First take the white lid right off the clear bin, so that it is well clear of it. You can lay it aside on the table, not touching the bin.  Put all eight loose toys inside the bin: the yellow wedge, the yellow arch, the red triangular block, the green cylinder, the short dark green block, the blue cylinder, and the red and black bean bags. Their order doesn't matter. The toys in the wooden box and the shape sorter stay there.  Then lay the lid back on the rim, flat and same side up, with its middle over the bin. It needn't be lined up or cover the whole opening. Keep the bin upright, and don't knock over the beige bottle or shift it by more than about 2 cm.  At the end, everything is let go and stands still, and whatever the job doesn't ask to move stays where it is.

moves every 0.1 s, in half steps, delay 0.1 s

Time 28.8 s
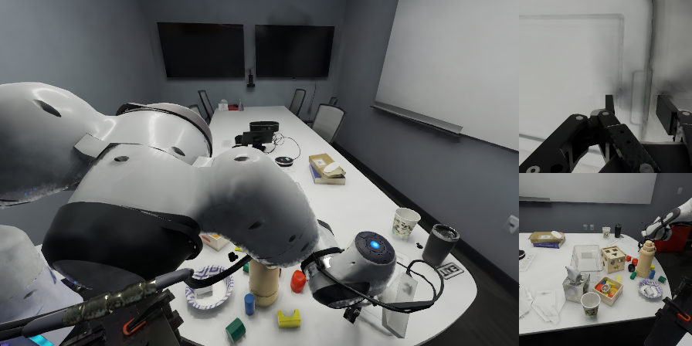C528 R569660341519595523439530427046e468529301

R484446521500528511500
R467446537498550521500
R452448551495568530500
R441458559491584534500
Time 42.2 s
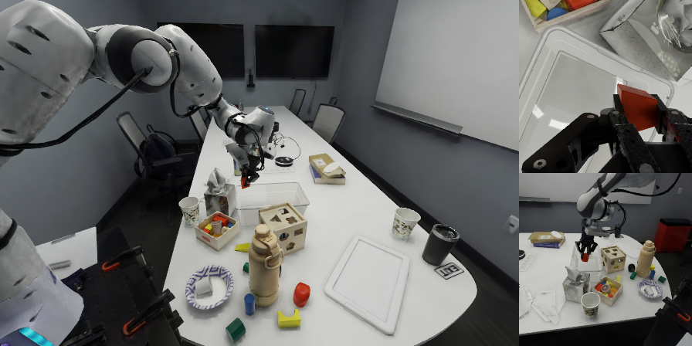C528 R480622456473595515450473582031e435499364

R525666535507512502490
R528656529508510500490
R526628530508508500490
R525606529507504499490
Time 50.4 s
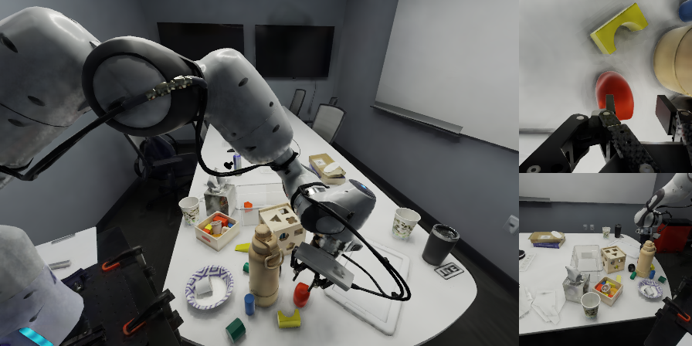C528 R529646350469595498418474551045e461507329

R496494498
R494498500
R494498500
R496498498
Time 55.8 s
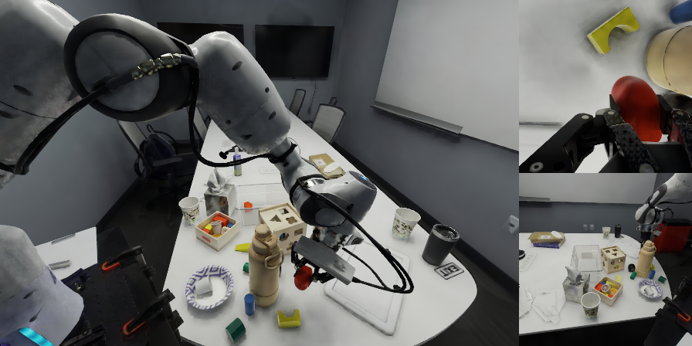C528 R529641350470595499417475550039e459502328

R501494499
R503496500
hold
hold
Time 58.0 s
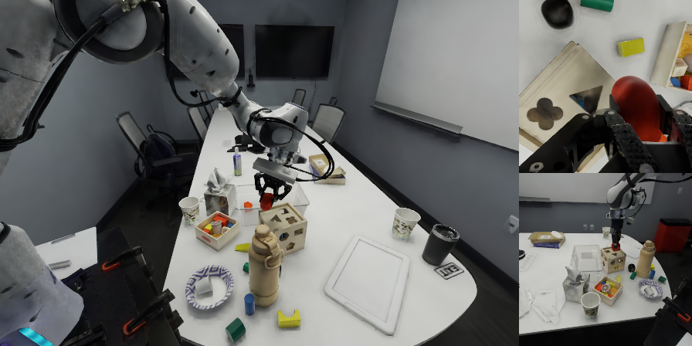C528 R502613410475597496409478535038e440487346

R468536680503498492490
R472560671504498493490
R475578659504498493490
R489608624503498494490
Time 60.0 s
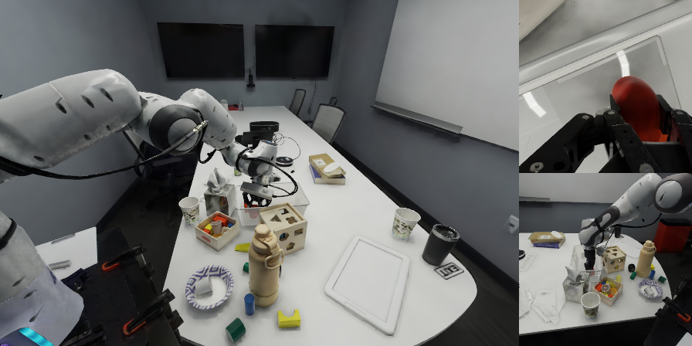C528 R491657447482598496406483528038e441529369

R508516506
R507510504
R503504503
hold
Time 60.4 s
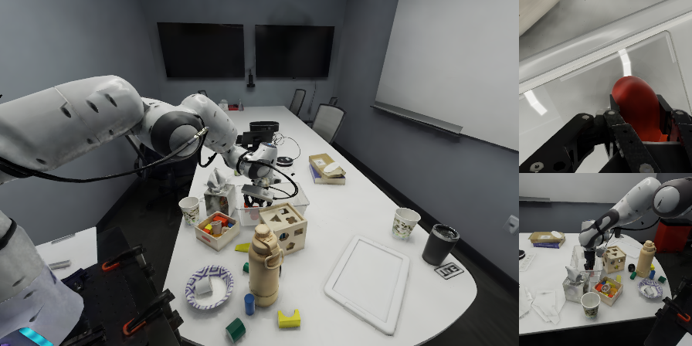C528 R492660448482598497405484528038e441532369

R500496500
R499496499
R499496499
R497496497
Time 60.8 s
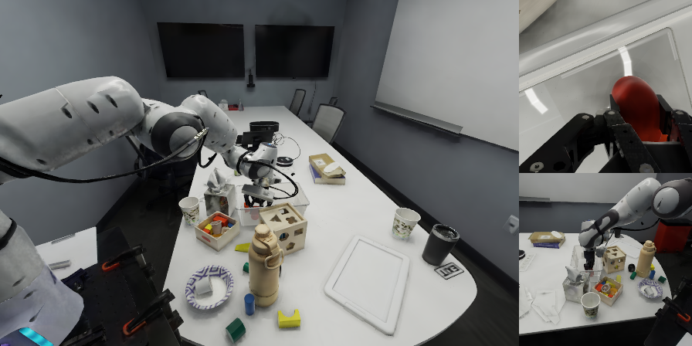C528 R492660449483598497405484528038e441532369

R497496497
R497496497
R497496497
R497496497
R497496497500500500514
R497496497500500500514
R497496497500500500514
R497496497500500500508
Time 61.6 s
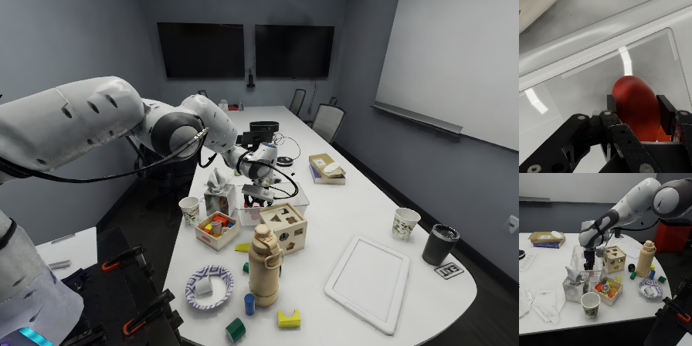C528 R492660449483599497405484528048e441532369

R497498497
R496500496
R496500496
R497500497
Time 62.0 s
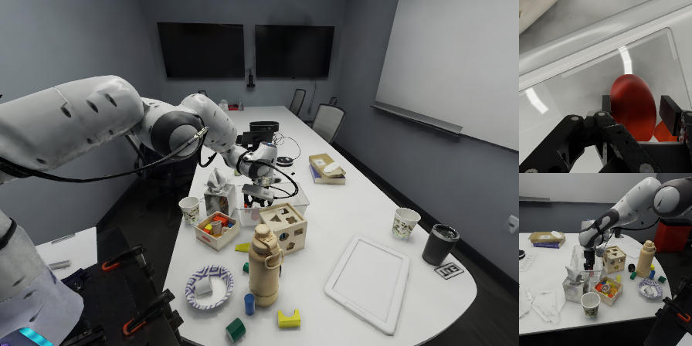C528 R492659449483599497405484528052e441532369

hold
hold
hold
hold
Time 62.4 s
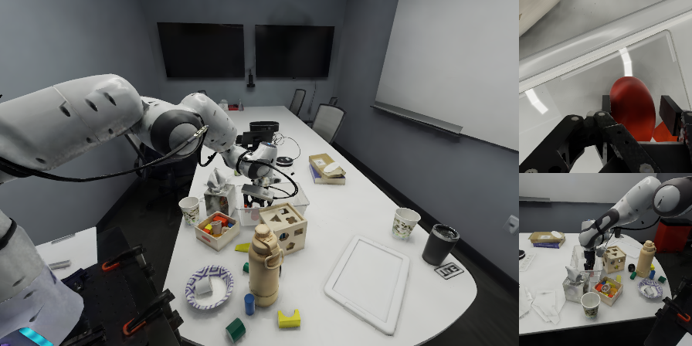C528 R492659448483599497405484528052e441530369

hold
R499478501
R499456501
R499414501501496504500
R499378499498494507500
R496358487497490511500
R495352477497486514500
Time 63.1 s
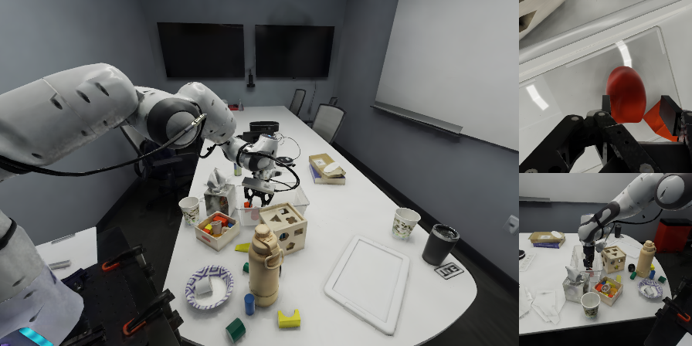C528 R493649449484599497405485526052e441524368

R501364441498484518500
R506378408500482520500
R516400372499480523500
R520414348499480523500
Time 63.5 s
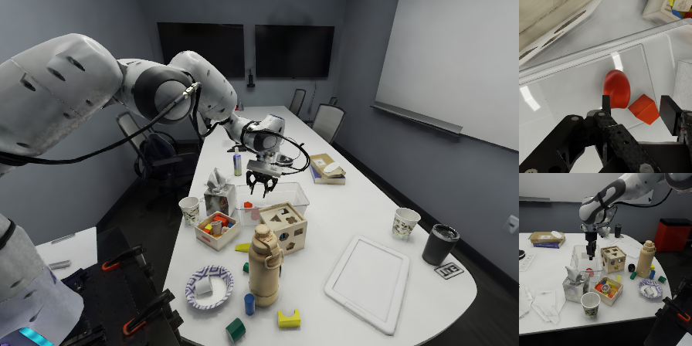C528 R496629442479598495404480519052e442510363

R522428335501480521500
R519438332501480521500
R518442333502480520500
R518444339502480520500
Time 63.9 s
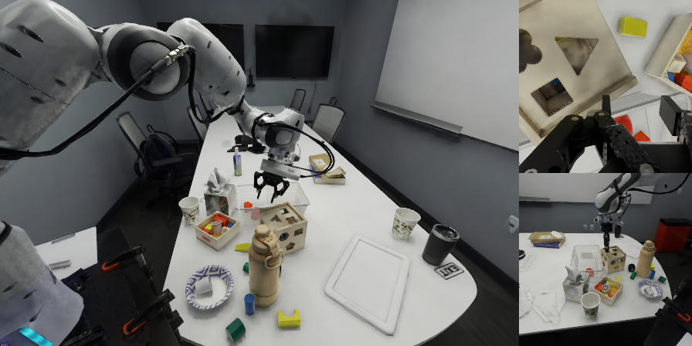C528 R503619417471595491404472510052e445498351

R521454342504480518500
R523464345505478520500
R524498361504478518500
R525528373504480518500
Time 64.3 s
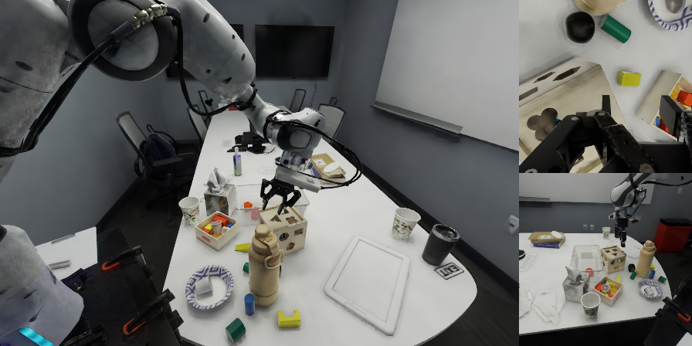C528 R508613392464593490407463500052e447491341

R522574404503480514500
R520610428501482513500
R516630462501484510500
R520642486501486507500
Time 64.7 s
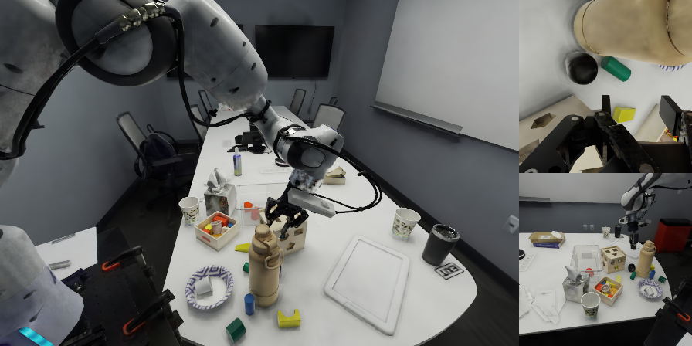C528 R509621375457589488411456493052e451493335

R527626505501488504500
R532610513501490501500
R536582515501492499500
R536560515501494499500
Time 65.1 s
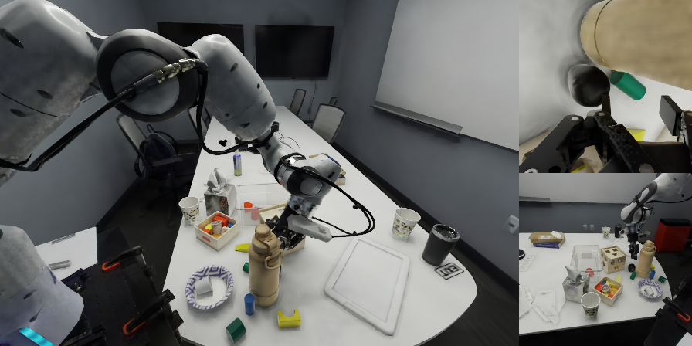C528 R507638373453588487413452489052e457503336

R536538515500494497500
R534524515
R532516513
R528512512
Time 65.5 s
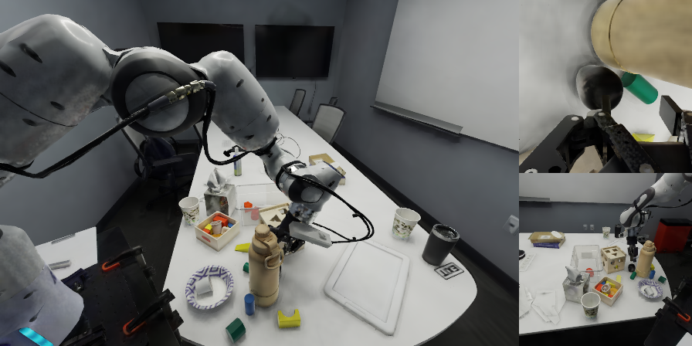C528 R508643373453588487413452488052e458508337

R527512511
R525512509
R524512510
R521504510
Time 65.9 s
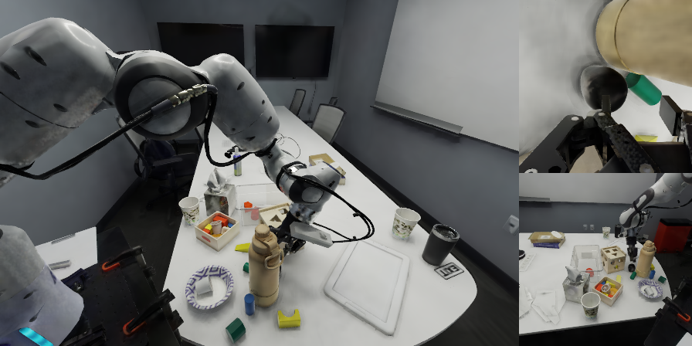C528 R509644373454588486413452487052e459509338

R518496510
R514490509
R508488506
R503492503
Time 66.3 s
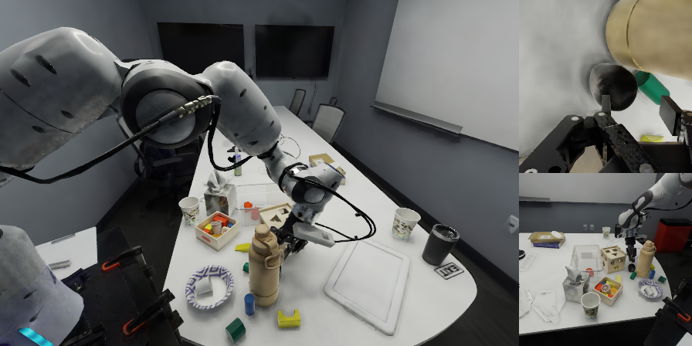C528 R511645374455588485413453486052e459512338

hold
R494500497
R494500497
R494500497
R494500497
R494500497
R494500497
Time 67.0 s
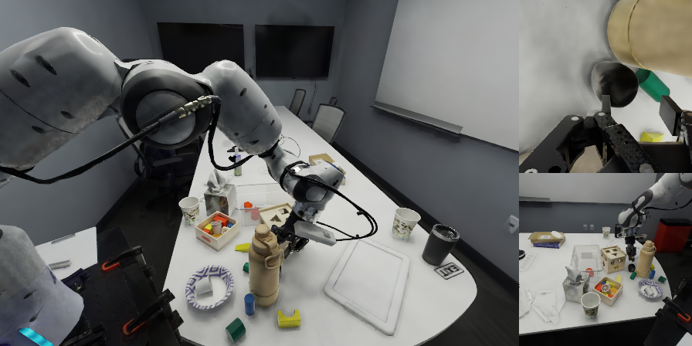C528 R512645375455588486413453486052e459512338

R496500498
hold
hold
hold
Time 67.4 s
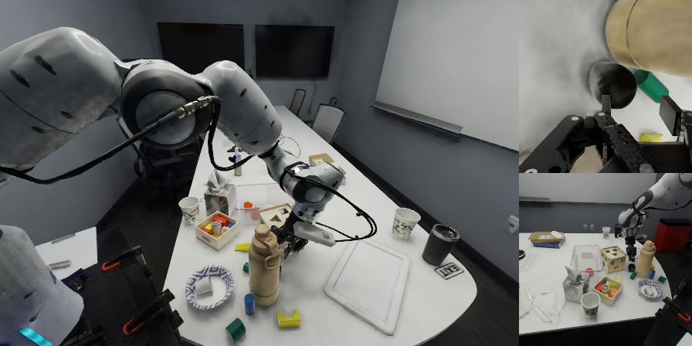C528 R511645375454588486413453486052e459512338

hold
R499514499500502500524
R496530496500502500524
R492548494501502499522
R492564494500502497512
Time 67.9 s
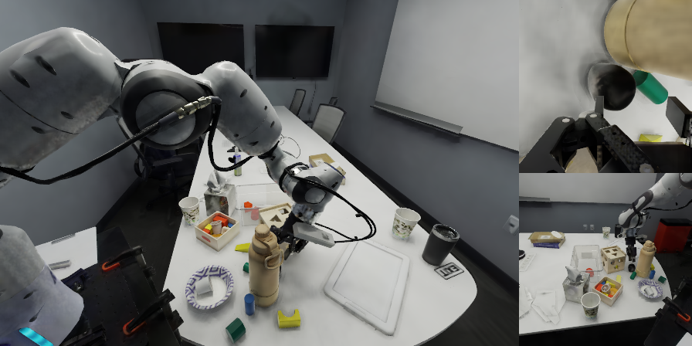C528 R511646374454588485413452486068e460513338

R494566494
R496562496
R500552497
R506542497
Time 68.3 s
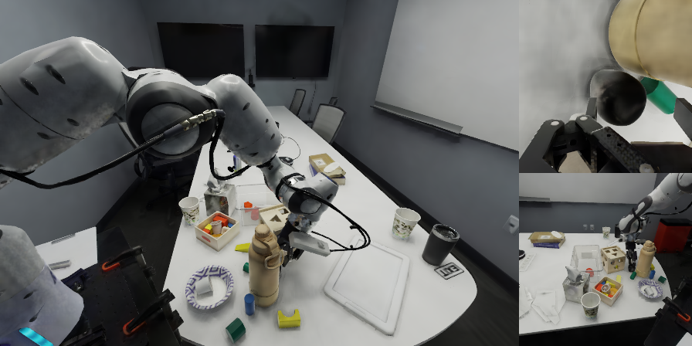C528 R508654373454587486413452487076e461516338

R509536497
R510532499
R513524499
R513520499
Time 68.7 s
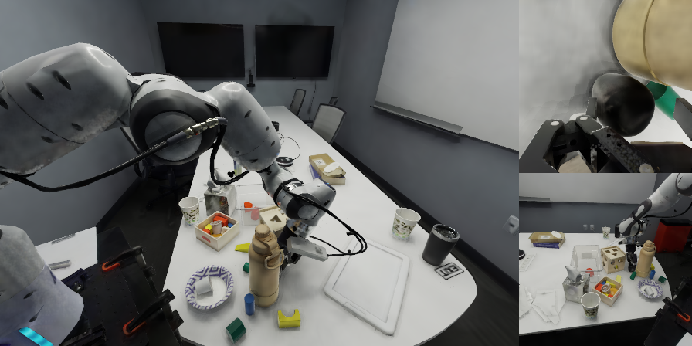C528 R507657373454587486413452487076e461518338

R514516500
R514514500
R514514500
R514514500
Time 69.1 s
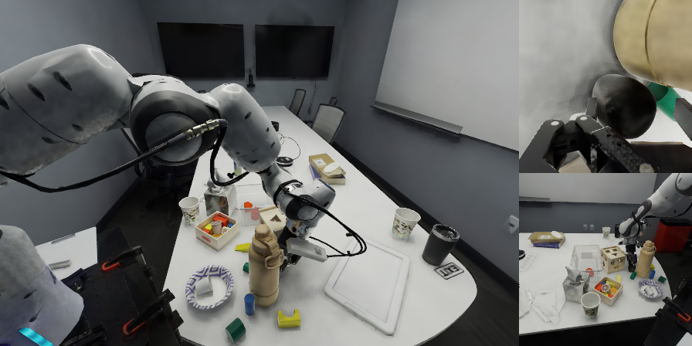C528 R507658373454588486413452487076e461518338

R514512500
R511510500
R508506500
R504502502
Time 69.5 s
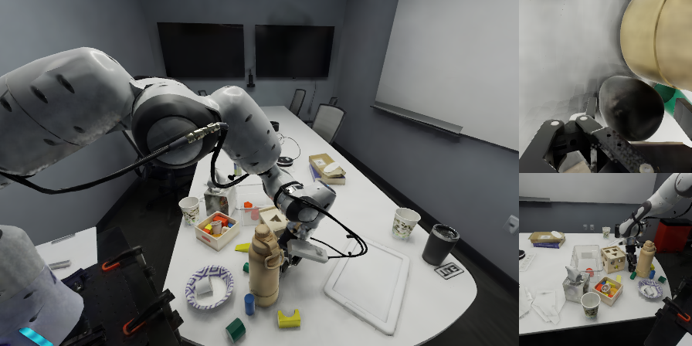C528 R508659372455588486413453487076e461520338

R501500501
hold
hold
hold
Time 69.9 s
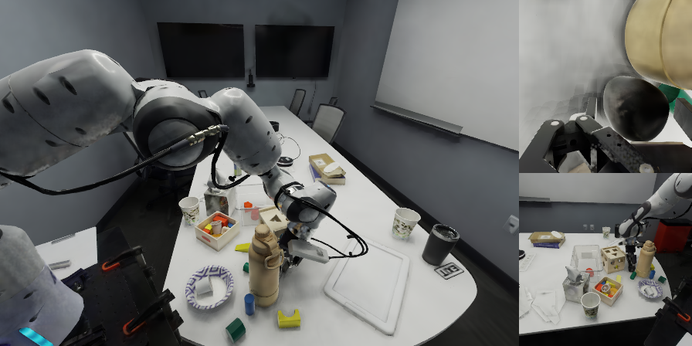C528 R509660373455588486412453487076e461520338

hold
hold
hold
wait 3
R497498500501500501460
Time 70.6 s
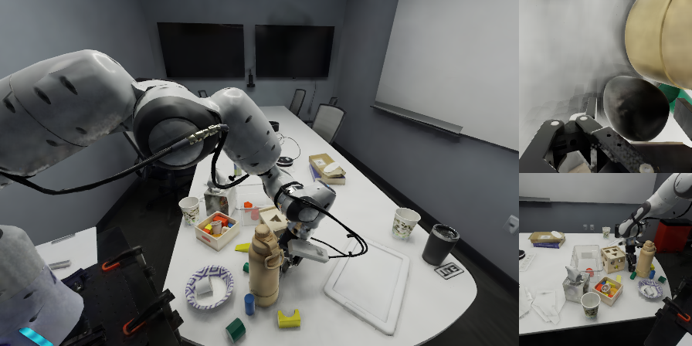C528 R509660373455588486412453487076e461520339

R497498500501500501460
R497500500501500501460
R497500500501500501460
R497500500501500501460
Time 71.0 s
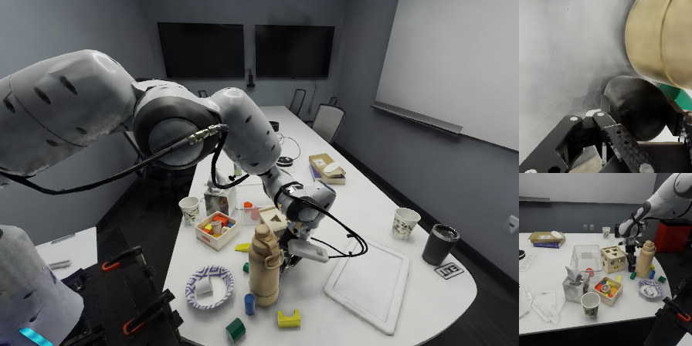C528 R509660373455588486412453487051e461520339

R497502500501500501460
R501486501501500501460
R503470503501500501460
R504456504
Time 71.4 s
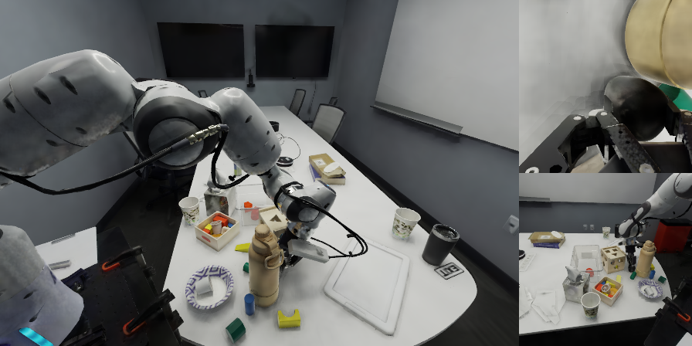C528 R509660373455588486412454487049e461520339

R506442506
R506434506
R504430507
R500426506500502500490
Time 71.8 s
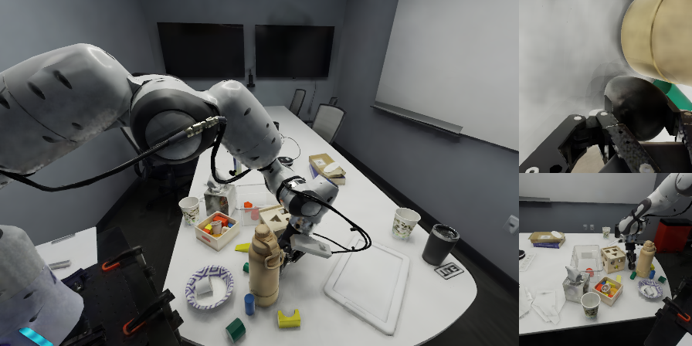C528 R511655373456588485412454487049e461517338

R496422507
R491420505501504499490
R487418504
R484430504
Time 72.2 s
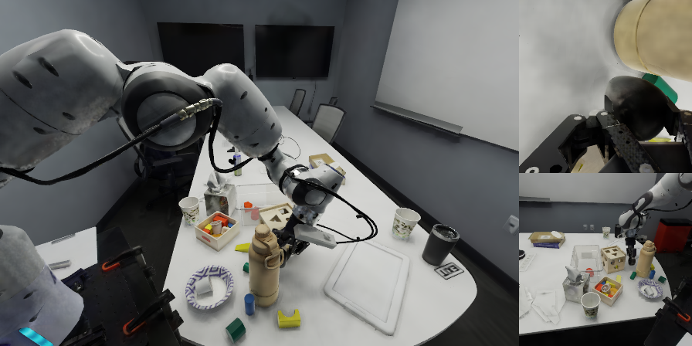C528 R513646374457589485412455487048e459512338

R480440502
R480460502
R480474502
R480482502503506503490
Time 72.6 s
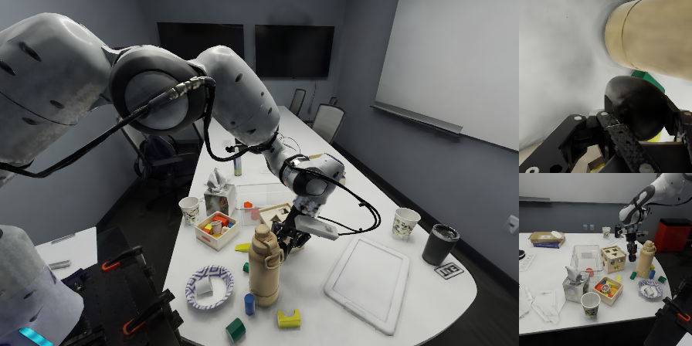C528 R513639374458589485411456487048e458507337

R482486504503506503490
R484484504
R489484503
R494488503
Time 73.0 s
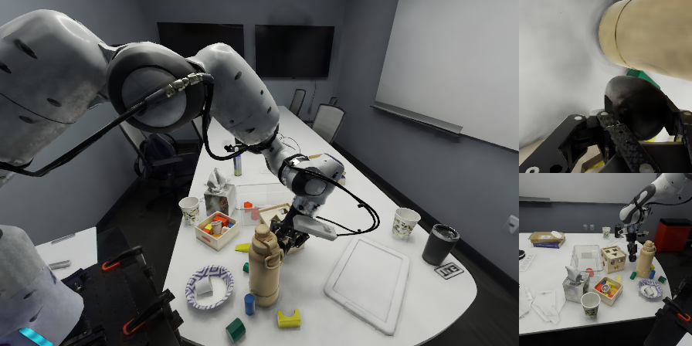C528 R512639374456589486412455488048e458506337

R496492501
hold
hold
R501506501
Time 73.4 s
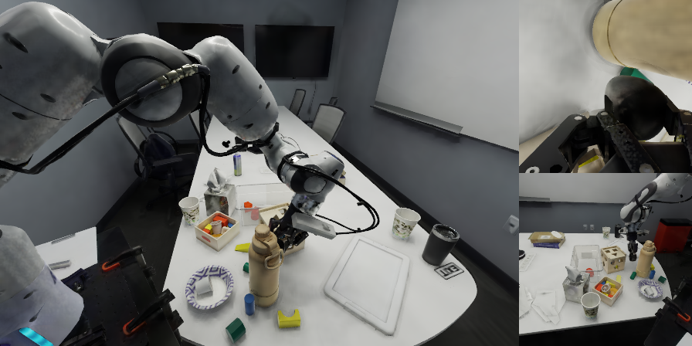C528 R511636374456589487412454489048e457504336

R504506502
R506506503
R506506503
R506506503
R504504502
R504504502
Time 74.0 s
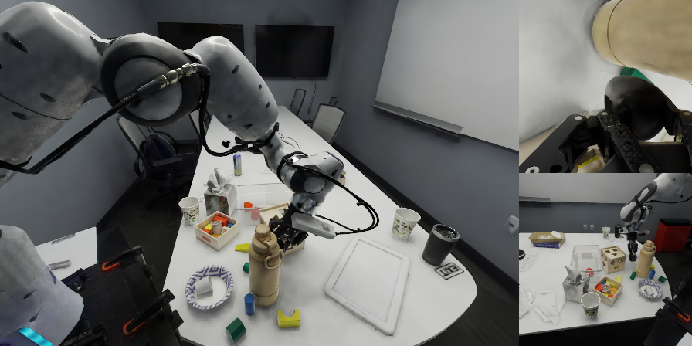C528 R511637374456589487412455489048e457504336

R503504500
R503504500
R504482502500500497490
R504460502
R503430503500502494490
R500404500502504493490
R491384508502508493490
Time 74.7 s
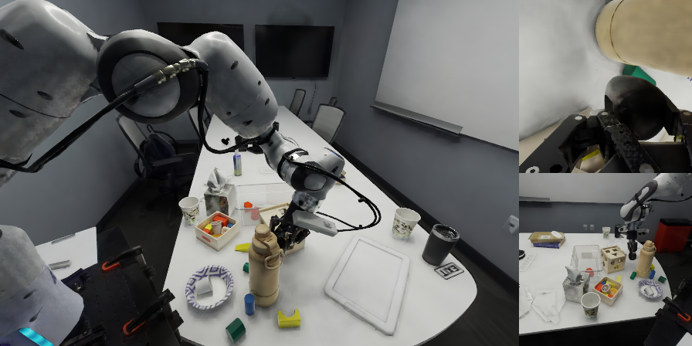C528 R513634375458590488410457489048e456502336

R483372514502510493490
R474380545502512490490
R467390573502514487490
R458426615503516486490
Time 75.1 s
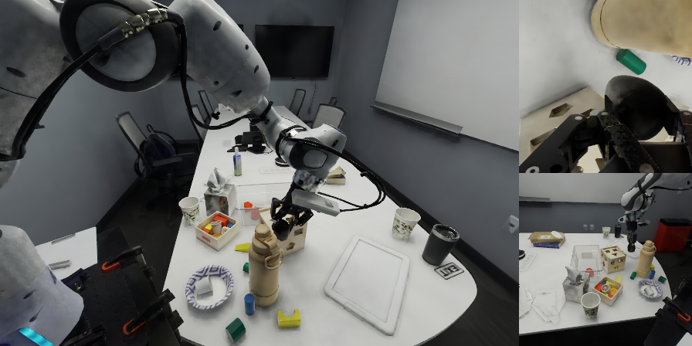C528 R514618380463593493408462493048e451492335

R457460646505518482490
R457496666505518482490
R459520672505518482490
R468534672503518483490
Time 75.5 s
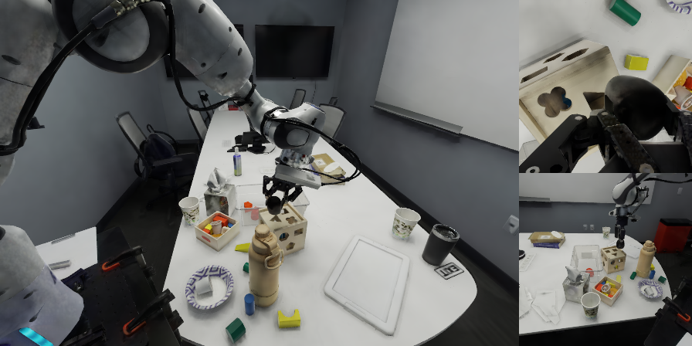C528 R509611403471596499404471501047e446488340

R475542673505518485490
R485546678507518485490
R493548684507518485490
R496554684509520483490
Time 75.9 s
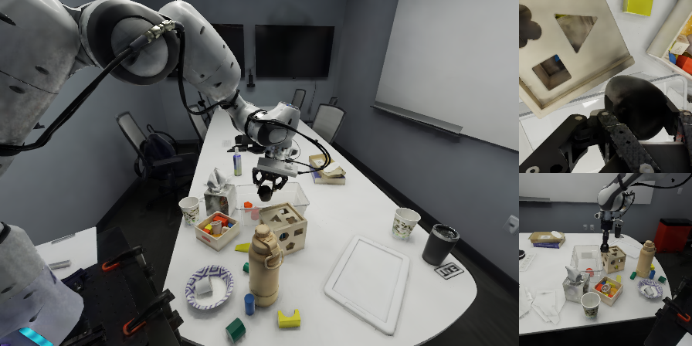C528 R502616428479598504403479509047e443493350

R497560685509520483490
R502576667507518482490
R506590652507518482490
R515610608506516483490
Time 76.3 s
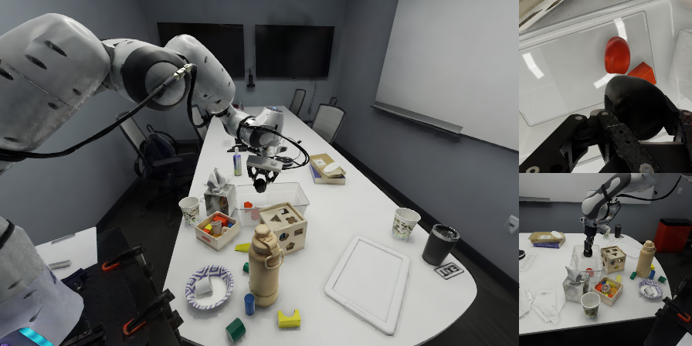C528 R497624454486598512403484518047e441505361

R521626574505514482490
R526632539502510484490
R528632520502508487490
R525612512500504489490
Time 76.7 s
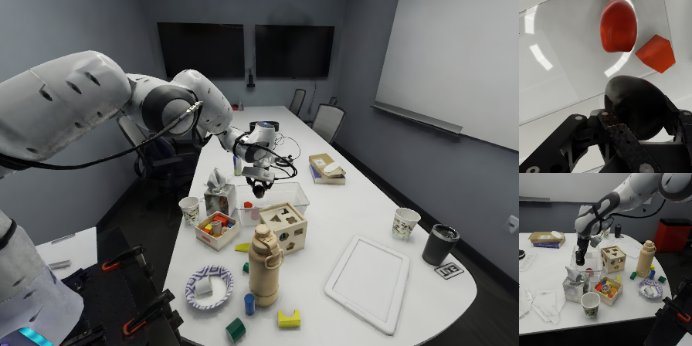C528 R497641465493598516404489526047e440521369

R524592510500502489490
R521566510499500490490
R517546512497498491490
R514526512497498491490
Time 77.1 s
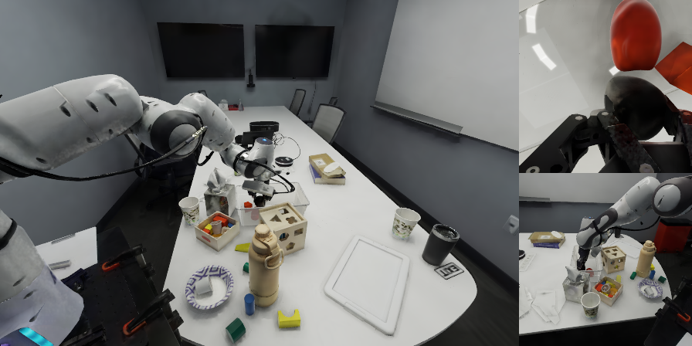C528 R498655465495598518405489529047e440531370

R514514512497496491490
R513508507496496493490
R511506506496496493490
R510506504496496493490
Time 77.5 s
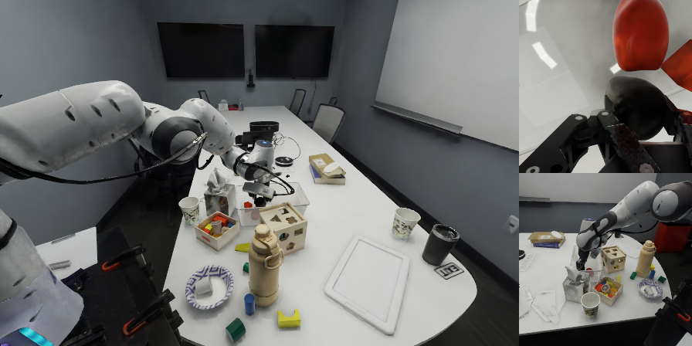C528 R499656466495598519405490529047e440535370

R508506503494496494490
R507508502494496494490
R503506500494498497490
R500504497
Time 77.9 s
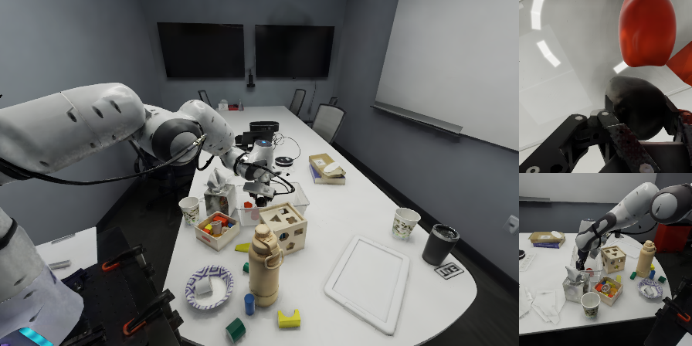C528 R500657466498598518404493528047e440536371

hold
R502498496
R502498496
hold
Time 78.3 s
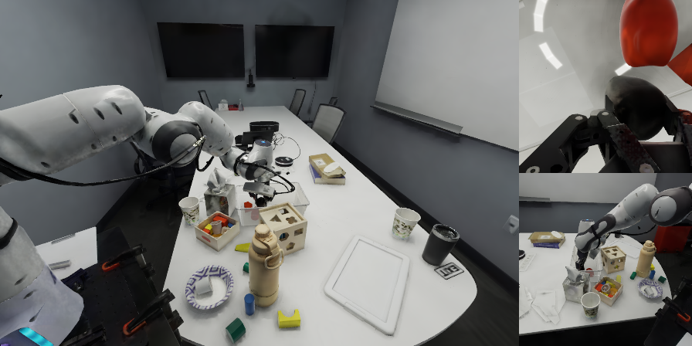C528 R500657466498599516404494527047e439537371

hold
R499500499501500501517
R499500499501500501517
R499500499501500501517
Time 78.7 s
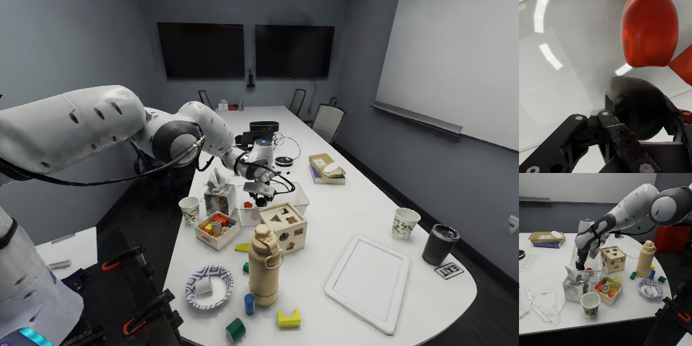C528 R500657466498599516404494528050e439537371

R497500500501500501511
hold
R496500501
R496500501
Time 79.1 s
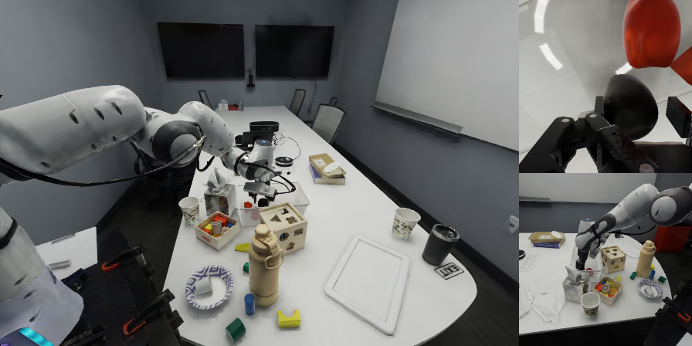C528 R500657466498599516404494528064e439537371

R496500501
R496500501
R497500500
hold
hold
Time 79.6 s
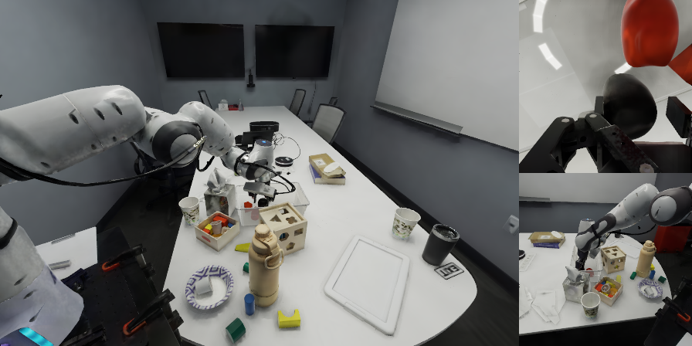C528 R500657466498599517404493528064e439537371

hold
R499476499500500500500
R499452499500504500500
R499418499497518503500
R497388497496534504500
R488382470491550508500
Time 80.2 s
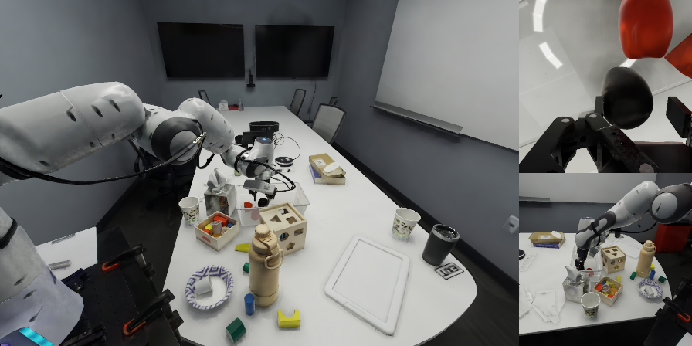C528 R501653467498598518405493531064e439533371

R479386440487560510500
R468402395486568511500
R459412362483574511500
R454420336484576510500
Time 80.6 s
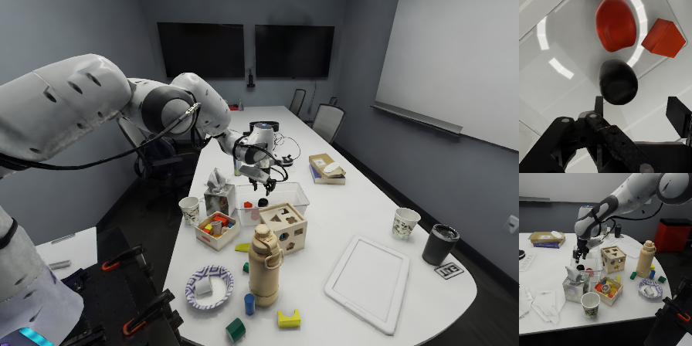C528 R500639463498599515418490556064e438518369

R452422322487576507500
R450428326489570505500
R450432332490564504500
R451436348491560503500
